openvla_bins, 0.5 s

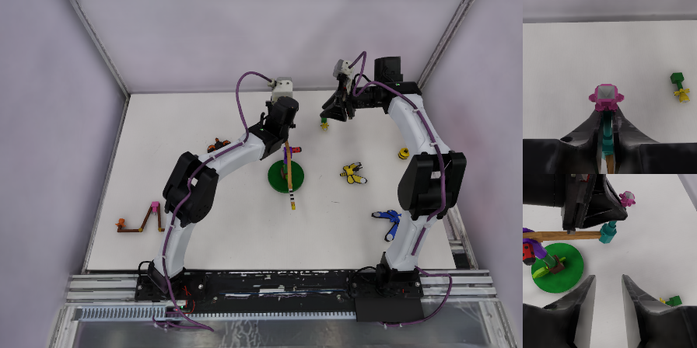R 187 -190 931, -88 -4 48, 28 -84 46, 27. L 70 -200 1022, 12 -64 76, 99 2 -14, 7. Camera 968, -3 -48 -88

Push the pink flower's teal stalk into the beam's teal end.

128 128 128 128 128 128 80 129 128 128 125 109 113 0
